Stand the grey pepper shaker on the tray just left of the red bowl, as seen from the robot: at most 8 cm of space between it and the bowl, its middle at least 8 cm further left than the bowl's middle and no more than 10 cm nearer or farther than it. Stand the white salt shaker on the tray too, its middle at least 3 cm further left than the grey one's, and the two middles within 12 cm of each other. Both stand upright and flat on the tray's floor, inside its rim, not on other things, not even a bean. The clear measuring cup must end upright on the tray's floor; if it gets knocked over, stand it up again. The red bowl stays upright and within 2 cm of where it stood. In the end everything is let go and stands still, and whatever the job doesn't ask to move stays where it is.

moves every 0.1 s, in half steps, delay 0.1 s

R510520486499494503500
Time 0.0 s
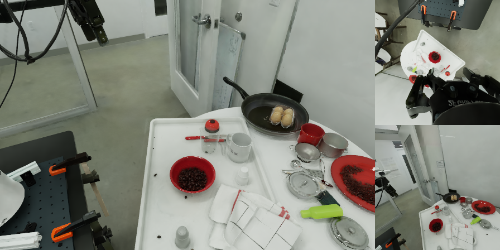C541 R451553380523597497440517578084e353467298

R521542475499486504500
R534562460499482504500
R544574453499480504500
R550580451497480505500
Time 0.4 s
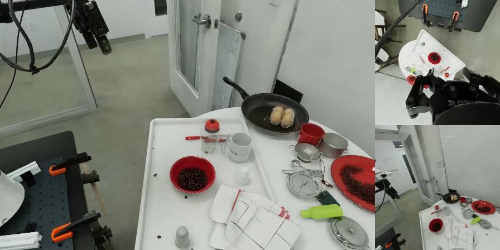C541 R452558376522598498436516575084e354467298

R539558465499484503500
R541558464497482505500
R543560464497480505500
R549570455497478505500
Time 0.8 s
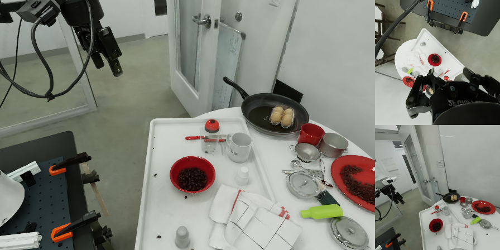C541 R457567370519598499430515570084e358465299

R540556467499484503500
R541560464499484503494
R543564462497480503494
R549572455497478505500
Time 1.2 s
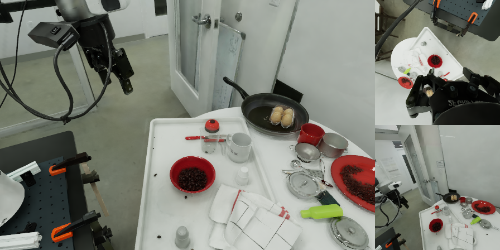C541 R461576365517599500425513564080e364462302

R539558465497482505500
R541562464497482505500
R544564461497480505500
R551574455497478505500
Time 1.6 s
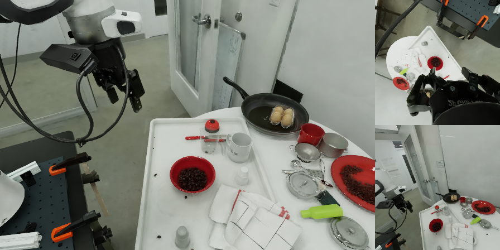C541 R466584360514599500419511558078e372459306

R541558462499482503500
R543564462497482505500
R544566459497480505500
R553574454497476505500
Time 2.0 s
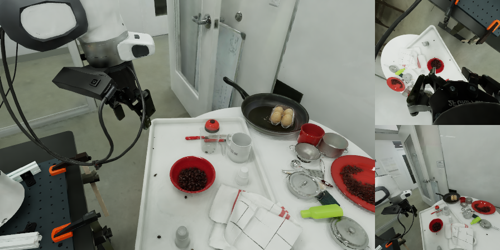C541 R470593354511599501415509551078e382457311

R547558462497482503500
R551562461497482503495
R553566461497480503495
R557574453497476505500
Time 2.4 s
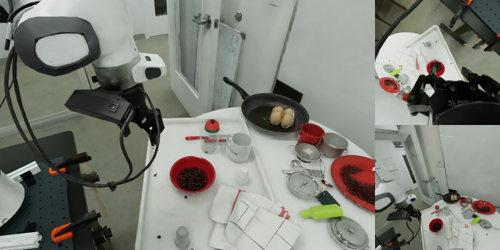C541 R474602348509600502410507544075e393457315

R548560464497482503500
R549566464497482505500
R552570465497482505500
R556578458497480505500
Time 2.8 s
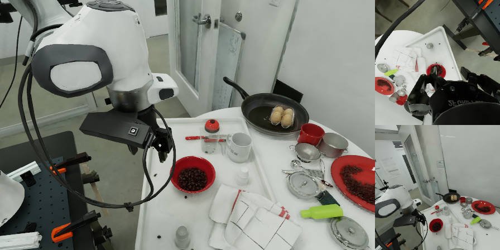C541 R478610342506600501407505535072e405459320

R548562466497484503500
R551568461496484501500
R552570459497484503500
R557578453499482503500
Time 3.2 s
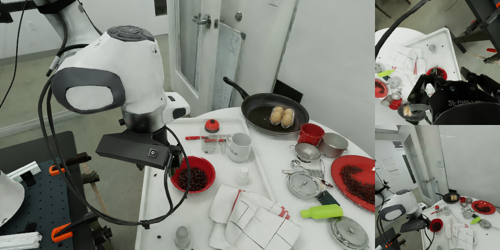C541 R483619337503600501404503528072e416463325

R548562464499486503500
R549568462499486503500
R549574464499486503500
R555580460501484502500
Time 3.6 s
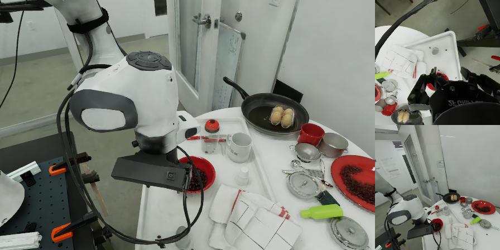C541 R488627331501600500402501521072e428468327

R545566469500488500500
R543572470500492500500
R538572475501494497500
R538570480
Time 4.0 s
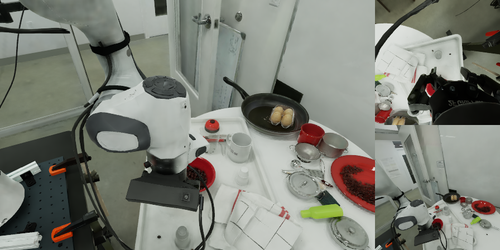C541 R492636326499600499401499516072e438474326

R536566481
R533556484
R528548489
R524540495
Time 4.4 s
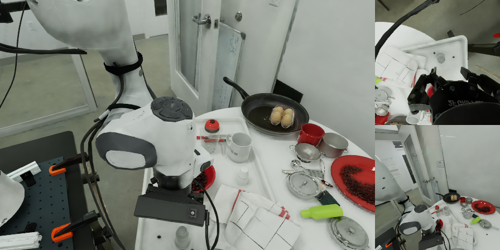C541 R494644323499600499401499515072e445481325

R520534498
R518530498
R518528498
R518528497
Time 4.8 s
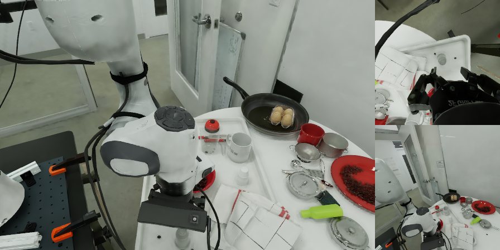C541 R495649323499600499401499515072e449484324

R518528497
R516524497
R516518497
R516512499
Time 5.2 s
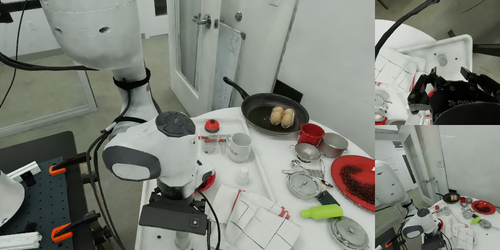C541 R495652322499600499401499515072e451487324

R516508499
R515504500
R512504498
R508504498
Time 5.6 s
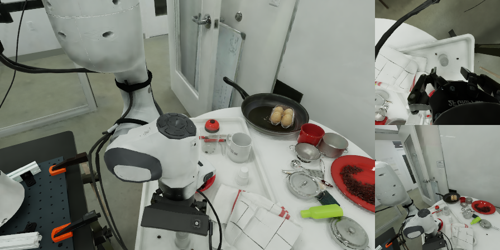C541 R497652323500600500401500515072e452488324

R504504499
hold
hold
hold
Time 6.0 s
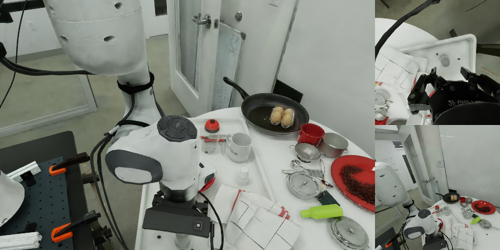C541 R498653322500600500401500515072e452489323

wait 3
R500522494
R503548489
R503568489
R503576491
R504574492
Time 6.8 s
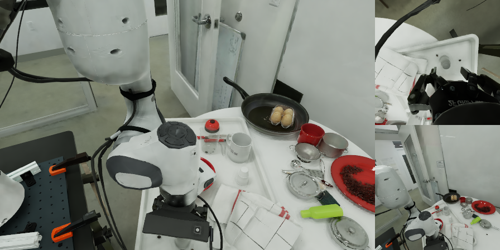C541 R497658321500600500401500515072e455492323

R505562496
R508542500
R508532500
R508524500
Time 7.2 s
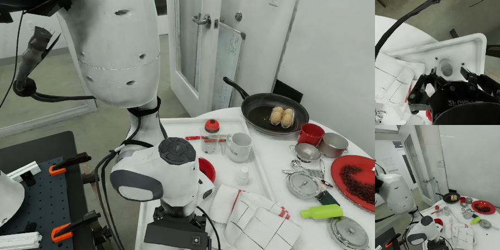C541 R497666320500600500401500515072e460500322

R506522500
R504522501
R503522501
R503522501
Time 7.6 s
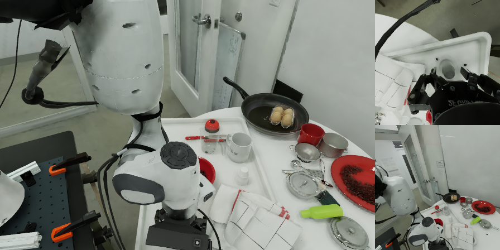C541 R498669321500600500401500516072e461503322

R502522499
R504516499
R504512499
R504506499
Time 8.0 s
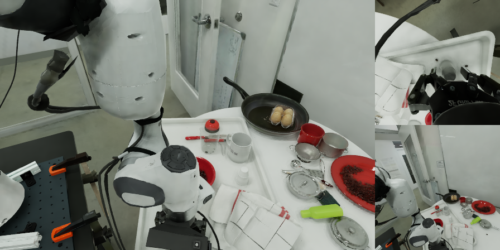C541 R498672321500600500401500516072e462505322

R503502501
hold
hold
hold
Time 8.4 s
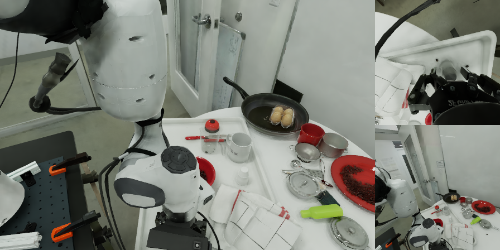C541 R498672321500600500401500515072e463506322

hold
hold
hold
hold
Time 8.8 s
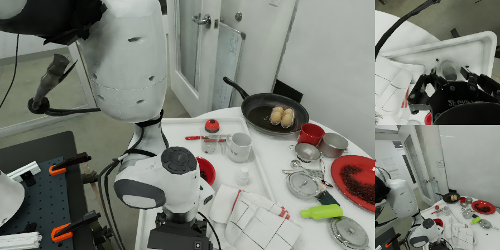C541 R498672320500600500401500514072e463506321

R501502502499500503460
R500502500499500503460
R500502500499500503460
R498500501499502503460
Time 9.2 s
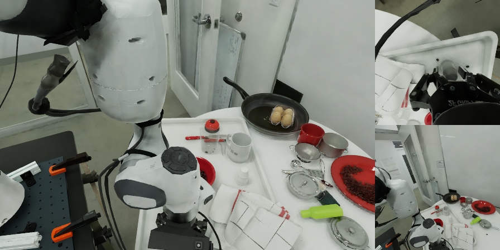C541 R498672321500600500401500514057e463506321

R497500499499502503460
R497500499499500503460
R497500499499500503463
R497500499499500503464
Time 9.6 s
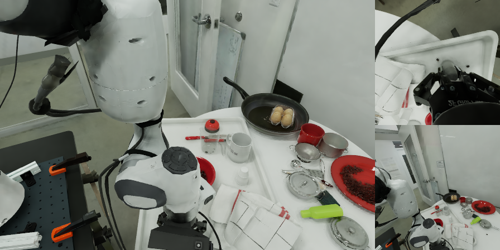C541 R498672321500600500401500514037e463506322

R497500499501500502464
hold
hold
hold
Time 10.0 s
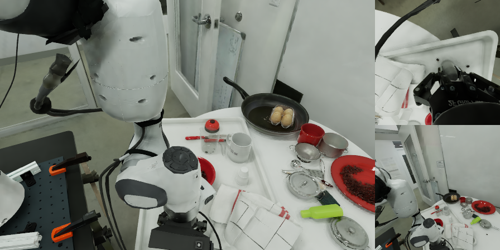C541 R498672321500600500401500514037e463506322

hold
R497482499
R496464499
R496436501
R498408501
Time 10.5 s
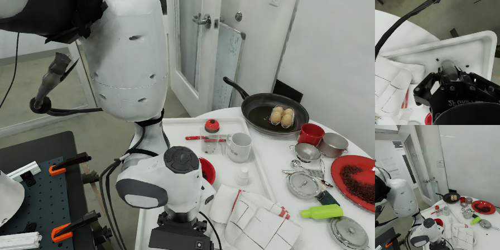C541 R498672321499600500401499514037e462505322

R495398512
R493398523
R487414527
R485432526
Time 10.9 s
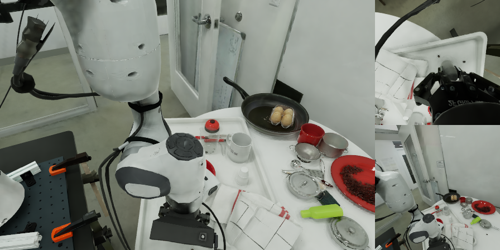C541 R500662322499600501401499514036e458497322

R486454515
R487470506
R489478499
R491482499
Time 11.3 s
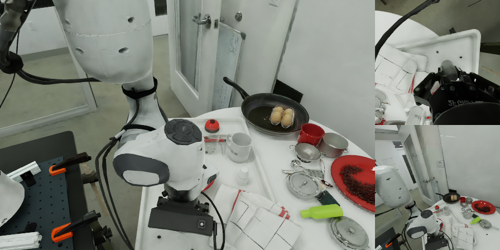C541 R499657325499600501401499514036e455492324

R494482500
R496482501
R499484503
R501490502
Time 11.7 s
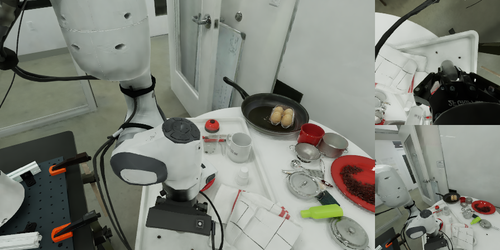C541 R498656325499600500401499514036e454491324

hold
hold
R501504497
R502506499
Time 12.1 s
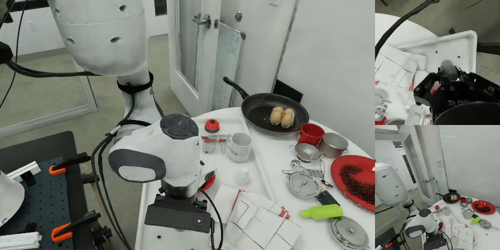C541 R497654325499600500401499514036e453489325

R502506499
R502506499
R502506499
R502506499
R502506499
R502506499
R500496527
R500486554
R498484582
R497484599
R498484603
R500486601
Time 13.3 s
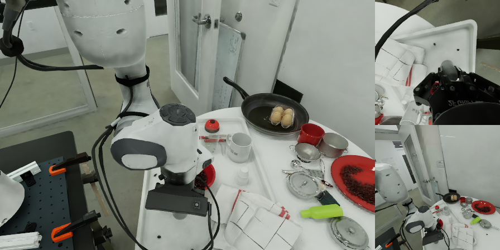C541 R496654336500600500401500514036e452489331

R501486596
R499488592
R499490590
R497492591
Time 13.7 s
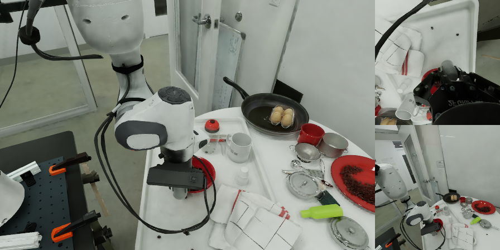C541 R496653351501600501401501513036e449489339

R497494593
R497496593
R498498595
R498502595
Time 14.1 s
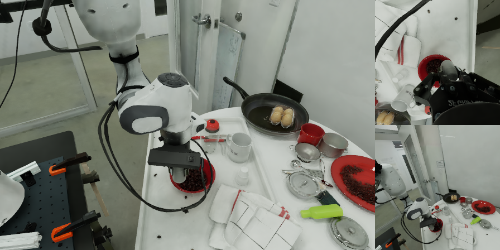C541 R495652365502600501401502513036e446489347

R500504594
R499506592
R500506594497502505490
R500506594497502505490
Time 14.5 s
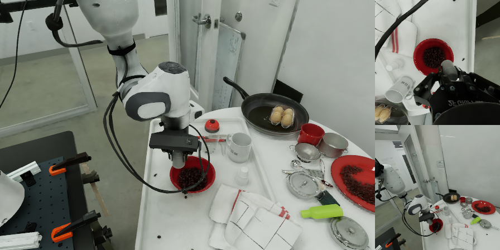C541 R494651380502600501401502513036e443491354

R500510594
R501514596
R501530590
R501546585
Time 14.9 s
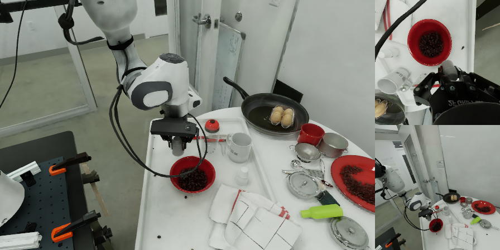C541 R493652394502600502401501513036e440494361

R503566562495502504490
R507576542495502504490
R508572525
R510564514
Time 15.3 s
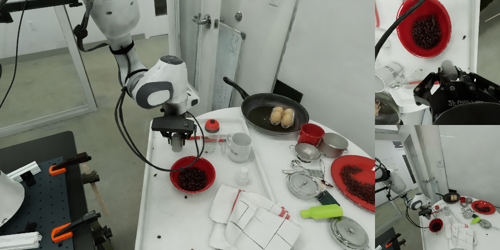C541 R492659403501600501401501514036e440500367

R512552511
R511542509
R512534511
R511528509
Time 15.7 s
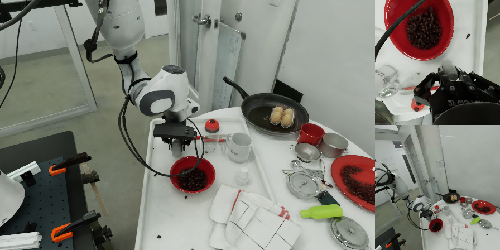C541 R492667403500600499401500514036e442507369

R511526509
R509524510
R509520510
R509518510
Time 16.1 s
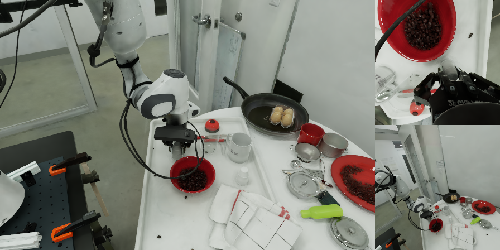C541 R492670403500600499401500514036e443510370

R509516510
R509512510
R509510510
R509506510
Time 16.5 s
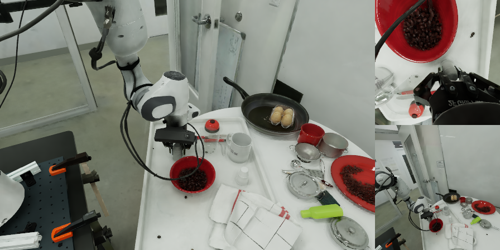C541 R492672403500600499401500514036e443512371

R507504510
R507504508
R507504508
R506504506
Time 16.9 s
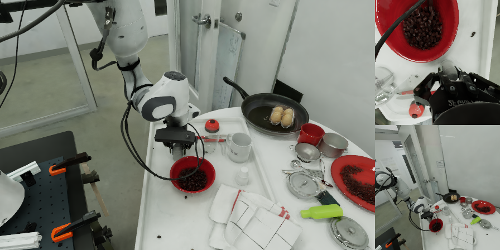C541 R493672403500600499401500514036e443512371

R504504505
R501504504
R499504503
R496504501
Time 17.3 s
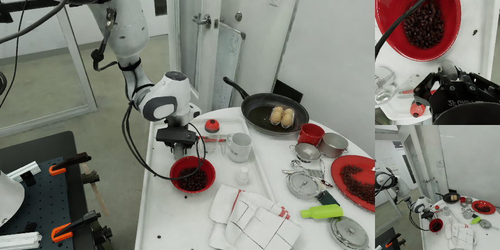C541 R494672404501600499401501514036e444513370

R496502501
R496502499
R496502499
R496502499
R496502499
R496502499
R496502499
R496502499501500502532
R496502499501500502532
